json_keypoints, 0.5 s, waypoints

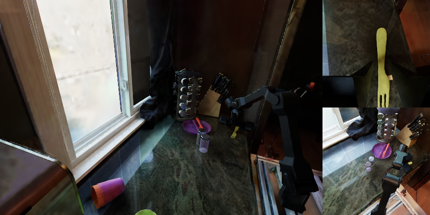R 202 -428 20, -10 -47 -88, -98 17 2, 32. Camera 271 555 546, 39 -83 -40, -90 -43 1
{"arm": {"points": [214.0, -371.9, 125.5, 227.5, -432.4, 19.6, 176.7, -423.5, 20.6]}}

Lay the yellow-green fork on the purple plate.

{"arm": {"points": [214.9, -372.6, 120.1, 212.8, -430.0, 14.3, 193.1, -426.7, 14.7]}}
